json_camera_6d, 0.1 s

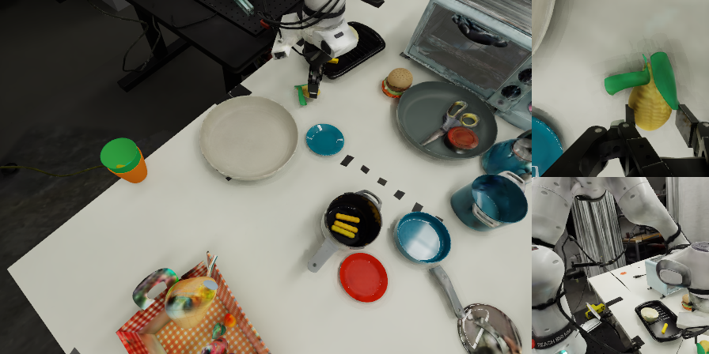R 135 -245 819, 6 46 88, 23 -87 44, 43. Camera 654, 0 -45 -89
{"arm": {"position": [0.135, -0.245, 0.819], "rotation": [-0.970, -0.180, 0.161, 0.234, -0.869, 0.437], "gripper": 0.043}}

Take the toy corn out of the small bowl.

{"arm": {"position": [0.135, -0.243, 0.819], "rotation": [-0.971, -0.174, 0.161, 0.228, -0.870, 0.438], "gripper": 0.002}}
